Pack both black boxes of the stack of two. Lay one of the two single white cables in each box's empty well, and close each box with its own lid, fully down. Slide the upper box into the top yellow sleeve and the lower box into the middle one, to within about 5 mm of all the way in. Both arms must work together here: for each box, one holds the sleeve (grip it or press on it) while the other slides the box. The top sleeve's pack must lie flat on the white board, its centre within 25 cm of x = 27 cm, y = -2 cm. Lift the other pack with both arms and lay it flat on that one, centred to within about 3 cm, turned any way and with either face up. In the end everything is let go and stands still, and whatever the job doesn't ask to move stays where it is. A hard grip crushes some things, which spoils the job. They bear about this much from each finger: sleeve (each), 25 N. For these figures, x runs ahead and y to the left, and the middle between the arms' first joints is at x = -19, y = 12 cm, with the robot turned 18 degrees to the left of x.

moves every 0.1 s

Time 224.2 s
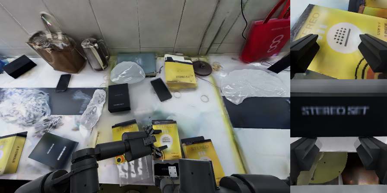C560 R524653234501600507600499501050e591579237 L520642272571567523530500405060e400602215

R499501516510499501500
R499501510507500500500
R499501509506500500500
R499501511507500501500e498493506
R500501512508500500500e498491508
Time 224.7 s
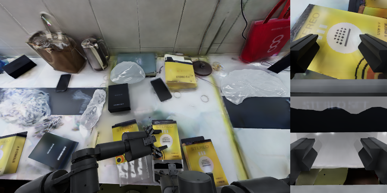C560 R523654240500598521600500501050e591577239 L520642272571567523530500405060e400602215

R500500512508499500500
R499500506504499500500
R500500506504500500500
R499500507505500500500e497493506
R499501507505500500500e496491507
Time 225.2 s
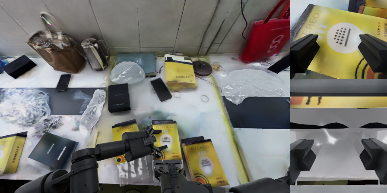C560 R523654244500595530600499502050e589575241 L520642272571567523530500405060e400602215

R499500508505500500500
R500500507504500500500
R500501506504500501500
R500501505503500501500e498493506
R500500503502500500500e495490508
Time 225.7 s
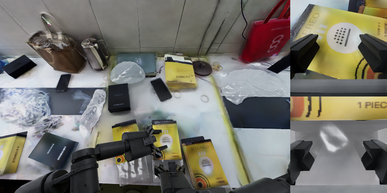C560 R523654247499593537600500501050e588573243 L520642272571567523530500405060e400602215

R499499504
R500500504
R500500504
R500500503
R500500502e497490507
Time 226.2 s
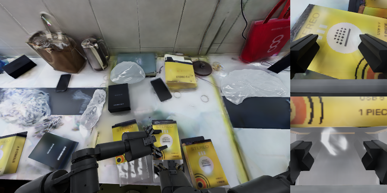C560 R523654248499593538600500501050e588571244 L520642272571567523530500405060e400602215

R500500502e496488508
R500499503
R500500503
R500500503
Re497492505
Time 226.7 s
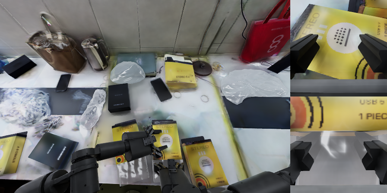C560 R523654249499593537600500501050e587568246 L520642272571567523530500405060e400602215

R500500502e496490506
R500500503
R500500503
R500500503
R500499504
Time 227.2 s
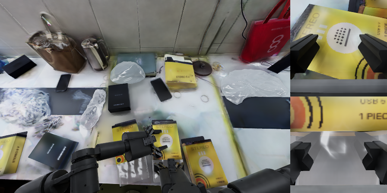C560 R523654249499593536600500501050e586565248 L520642272571567523530500405060e400602215

R500499503e496490506
R500500502e496491505
R499499503
R500500502
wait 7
R500499502
hold
hold
R500499495496499500500 L498495499
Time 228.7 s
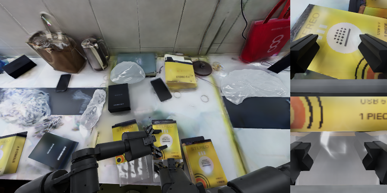C560 R523654249499593535600500502050e586563249 L519642272571567523530500405060e400602216

R500499489491499500500 L497489499
R501499487490499499500 L498487499
R501499489492500499500 L499489500
R500493493492500500484e504485505 L495494501500502503500
R500488496491500500484e505480507 L491496503500504506500
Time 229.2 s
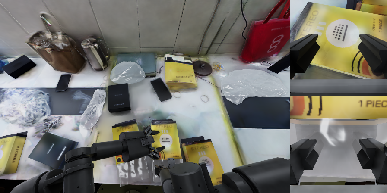C560 R523652245500598520600500503038e589558250 L516640270568571520528501404060e400601218

R501486499492500500489 L489497505500505507500
R501489499493500500500 L492497505500504505500
R500489498493501499486 L492497504500503505495
R500487498492501499486 L491497504501504506495
R500487498492500500489 L491497505501505506500
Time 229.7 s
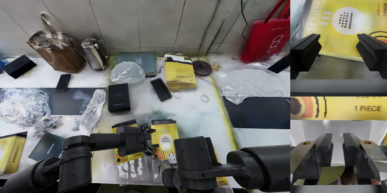C560 R523646244500600506600500503014e591552252 L510640272560578516520504402054e401596226

R500489498493500500500 L492497504500504505500
R500494499496500500500e500491503 L496498503500502503500
R500494499497500500486e500491503 L496498503500502502500
R501492499496500499486 L495498502500503503500
R501492498495500499492 L495498503500503504500
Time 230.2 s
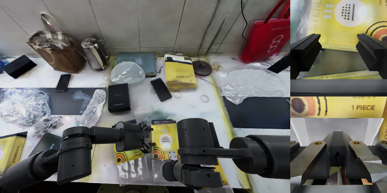C560 R523642243501600498600499503000e592549253 L507640274555583512514505401054e401592231

R500493498495500500500 L495498503501502503500
R500493499496501500500 L496497503501502503500
R500494499496501500500 L496498502500502503500
R500495499496500500500 L497498502500502502500
R500496499 L498499501
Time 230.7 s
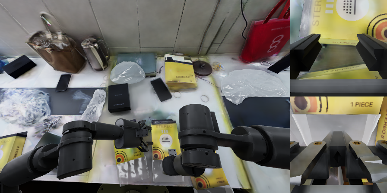C560 R523639242501600490600500503000e592548253 L504639275551585511511506401054e402589234

L498499501500501501495
L497498502500501502495
L498498502500502502500
L498498502500502502500
L498498501
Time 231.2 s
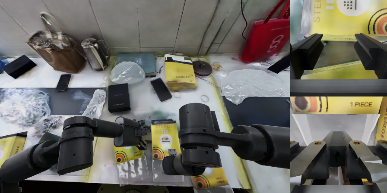C560 R523638242501599490600500503000e592548253 L502639275548587509508506401048e403587236

L499498501501501501500
L499499501
L499499502500501501500
L498499501500501502500e500494506
L499498501
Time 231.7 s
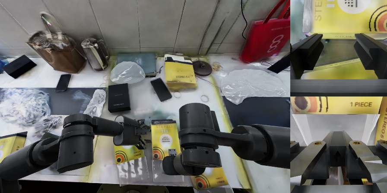C560 R523638242501599490600500503000e592548253 L502639276546588509506507400048e403586237

L499498501500501501500
L499499502500502501500
L499498502
L499498501500501501500
L498499501
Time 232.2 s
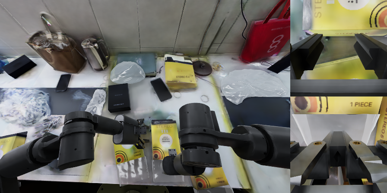C560 R523638242501599490600500503000e592548253 L500639276544589508504507400048e403584239

L499499501500501501500
hold
hold
hold
hold
R501499502500498501500e503501499
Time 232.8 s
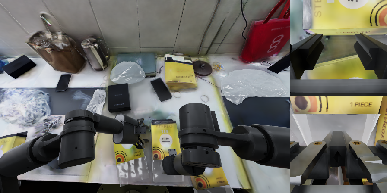C560 R523638243500600490600500503000e593548253 L500639276543590508503507400048e403583239

R503495508501493502500e508501497
R506490514503488504500e515502495
R509486518504485505500e520502493
R511486519504484504500e520502493
R511488517504487503500e517501494
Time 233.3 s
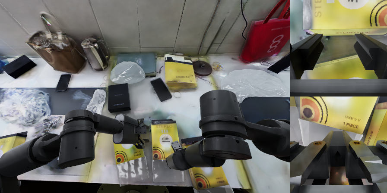C560 R527632250495600495596506528000e600548250 L500639276543590508503507400048e404583239

R508492511503492502500e512501495
R503497505501497501500e505501498
hold
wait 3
Re500500500
R499500502500498501500e501502499
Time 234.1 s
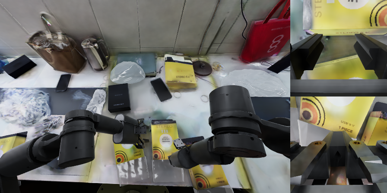C560 R528630252494600497594507534000e603549249 L500639276543590508503507400048e404583239

R498500504500495502500e503504498
R498501505500494503500e504506497
R497501507500493504500e505508496
R497501509500491504500e506509495
R497502510501490505500e506510494
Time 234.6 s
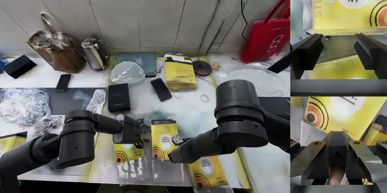C560 R527631256488599496587512548000e605552247 L500639276543590508503507400048e404583239

R498502511501489505500e508511492
R500502513501488505500e508512492
R502503515502488506500e510512491
R504504516503487506500e511512489
R506504517503487505500e510512489
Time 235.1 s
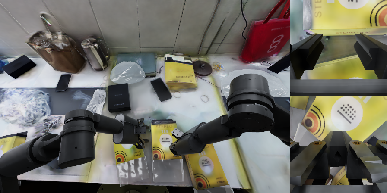C560 R528632263479598496570518569000e610558242 L500639276543590508503507400048e404583239

R508504517503487505500e509512489
R510505517504487505500e511511488
R512506517505488504500e511510488
R514506517505488504500e510510488
R515506517505488503500e509509488
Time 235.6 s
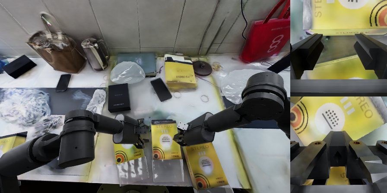C560 R533634272472596498548516586000e615564236 L500639276543590508503507400048e404583239

R516506515505489502500e509508489
R516506514505490502500e508507490
R516506512505491502500e508506490
R515505511504492501500e507505491
R514505509503493501500e505504493
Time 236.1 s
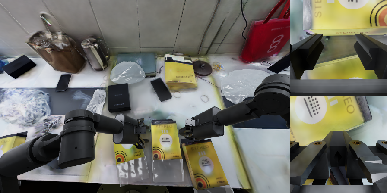C560 R541637279469595501531509595000e618567232 L500639276543590508503507400048e404583239

R511504507503495501500e505504494
R508503505502497500500e504503495
R505501503e501501498
R502501501e501500499
hold
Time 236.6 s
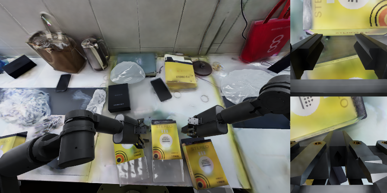C560 R544638281469595502527507596000e620568229 L500639276543590508503507400048e404583239

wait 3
R501503498504499502500 L501502500500499502500
R502507497508499505500 L502505501500499504500
R502512497505500503500 L502509501
R501513499 L501512500
R498513500 L501514500
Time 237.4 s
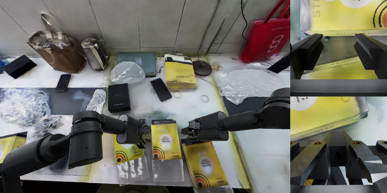C560 R545642281465593509527501596000e624570224 L501642277541591508504507400048e406582239

R499513500 L501514500
R498513500 L501514500
R498513500 L501515500
R498513499 L501515500
R499509499 L501509500
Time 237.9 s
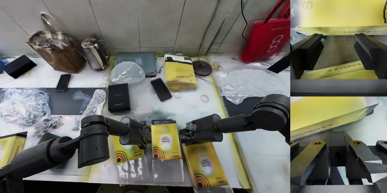C560 R544649281465593509527501596000e623573223 L502649276541591508504507400048e406584237

R496503500 L503503500
R494500500 L506500500
R493500500 L506500501
R493500500 L507500501
R493500500 L506500500e507498498
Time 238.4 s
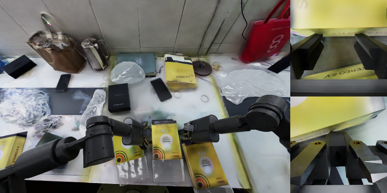C560 R542650280466594509526501597000e621574223 L504651276540592507503507400048e408583237

R494500500 L506500500e505497500
R496494499500500502500 L504494500500500497500
R497487499500500503500 L503487500501500495500
R498485500500499503500 L502485500500500494500
R497489500 L501490500500500495500
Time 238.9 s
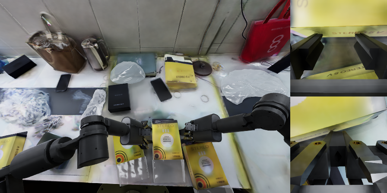C560 R542647280464593508526501597000e622573224 L504647277544589508502508400048e406584237

R499489498498500502500 L503490500
R502487497496501501500 L506487498
R502485497496501501500 L507485497500500498500
R502486497496500500500 L507485498
R501489498496500500500 L505489499
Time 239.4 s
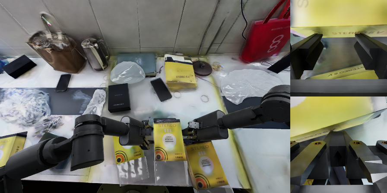C560 R544641279464593503526507596000e622570226 L506641275546588508502508400048e406584238

R501488498496500501500 L505489499
R501487497496500501500 L506487498499500498500
R501486497496501501500 L506485497
R502486497496501500500 L506485498
R501489498497500500500 L506488498500500498500
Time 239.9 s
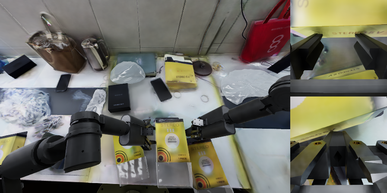C560 R546635278464593496527514595000e622567228 L508635274547588507501508400048e407582238

R504494496 L509494497500500496500
R508498493498501501500 L512498494500500495500
R510499492 L515499494500500495500
R509499492498501501500 L515499494500501494500
R510499492 L514499493500501494500e496505498
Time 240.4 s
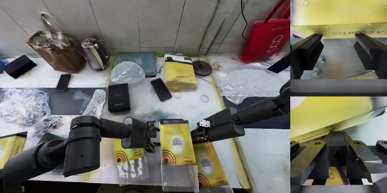C560 R552634275464593494528516595000e626565226 L513635272555584507500508400048e407585236

R509499493498501501500 L513499494500501495500
R509499493 L513499494500501495500
R509499492498501500500 L514499494500501495500
R509499492 L514499493499500494500
R509499492498501501500 L514499493499500494500
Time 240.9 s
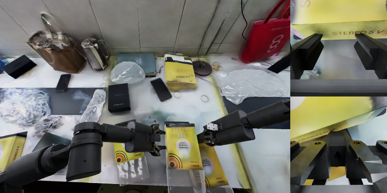C560 R558634271464593492529519594000e630563222 L520635269562579506499508400048e406587234

R510499492 L514499494500501495500
R509499493498501501500 L513498495500501495500
R509499493 L513498494500501494500
R509499492498501501500 L514499493500501494500
R509499492 L514499493499500494500
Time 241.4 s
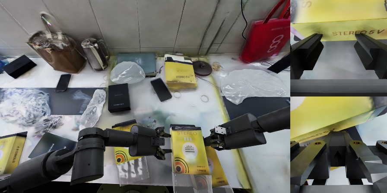C560 R564634267464593490531522593000e634562218 L526635266569573504497508400048e406590231

R509499492498501500500 L514499493499500494500
R510499492 L514498493499501493500
R509499493499502501500 L513498494499501494500
R508499493498502501500 L513499494499501494500
R509499493 L514499494500501494500
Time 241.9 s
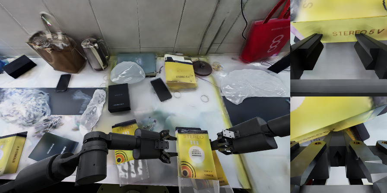C560 R570634263464592488533525591000e638559214 L532635262576565502495508400048e406592228

R509499492498501501500 L514498493499500494500
R510499492 L514498493499500494500
R510499492498501501500 L514498493499501493500
R508499493 L513498494499501494500
R508499493 L513499494499500494500
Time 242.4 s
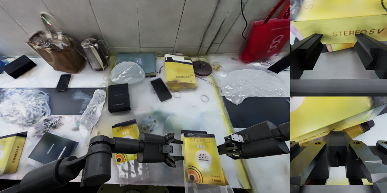C560 R576634259463592486534527590000e641557210 L539635259582557500494508401049e406594225

R509499493500501502500 L514498493500500492500
R509499493 L514498493499500492500
R506499495 L510498495499500495500
R505499495500500502500 L509498495499500495500
R506499494 L511498495499500494500
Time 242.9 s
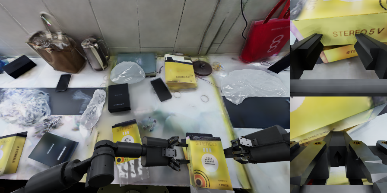C560 R581634255462591486534527590000e644554205 L544636256588548499494509401049e407596222

R506499494499501502500 L511499495499500494500
R505499495 L510498495499500494500
R503499497 L507498496499500496500
R500502499 L504501498
R498505500 L502504500e504501496
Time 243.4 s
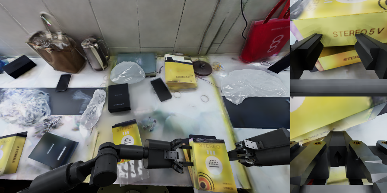C560 R584635254461591486534528590000e646552202 L547636254591543498494509401049e408596221

R497504500 L501504500
R497504500 L501503500
R496504500 L501504500
R496504500 L501504499
R497503500 L501502499
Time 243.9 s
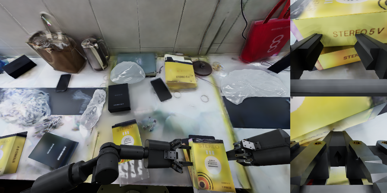C560 R584637254461591486534528590000e646553202 L548638254591542498494509401049e408596220

R498501500 L500500500
R500499500 L498499500
R500499500 L497499500
R500499500 L497500500
R501499500 L497500500
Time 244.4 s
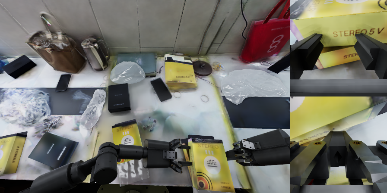C560 R584637254459590486534529590000e646553202 L547638254591542498494509401049e407597220

R502500500 L498500500
R502500500 L498500500
R502500500 L497500500
R502500500 L497500500
R502500500 L498500500
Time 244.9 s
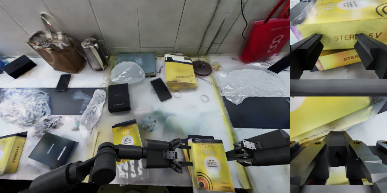C560 R584637254459590486533529590000e646553201 L547636254591540498495508401049e407597220

R503500500 L498501499
R503500500 L498500500
R502500500 L497500500
R502500500 L497500500
R502500500 L497500500
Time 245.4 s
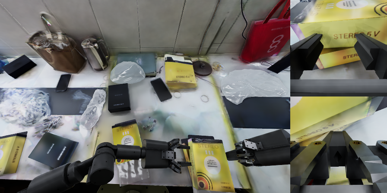C560 R585637254459590486533529590000e646552201 L546636254592540498495508400049e405598219

hold
hold
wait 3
R503495501 L495498500
R505489502 L489495500
R506487502 L487495500
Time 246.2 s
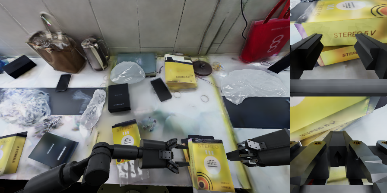C560 R587635253459590486533530589000e647551201 L542635254592540498495508400049e403599219

R505490501 L490497500
R505491501501500501535 L490497500500500500511
R507490502501500501535 L489495500500500500511
R508489502500501500530 L488494501500500500509
R508488501500500500511 L487494501
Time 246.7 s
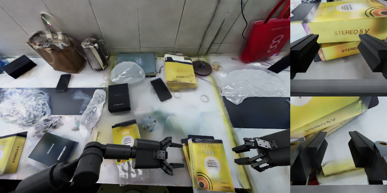C560 R590629254458590486533529590033e648548200 L537632254592540498494508400058e398601218

R507489501 L488494500e494505493
R506490502 L489495500e495505492
R506491502 L491496500
R505492501500500500536 L492496500500500500512
R505493501500500500536 L492496500500500500512
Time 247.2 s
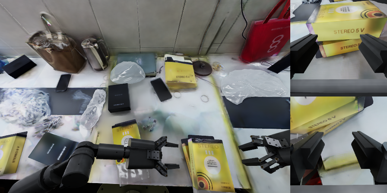C560 R593625254458590486533529590052e648546200 L532629253592540498494508400064e394603217

R504494501500500500527 L492497501500500500510
R504495501500500500509 L493498501
R504495501 L494497500
R503495500 L495497500
R502496500 L496498500
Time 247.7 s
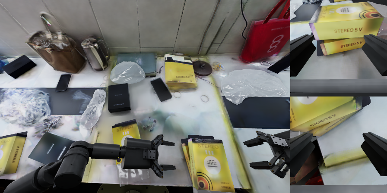C560 R595622255458590486533529590069e649545199 L529628254592540498494508400069e392603216

R502496501 L496498501
R502496501 L496498500e501502495
R502497500 L497499500e501502495
R502497500 L497499500
R502497501 L497498500
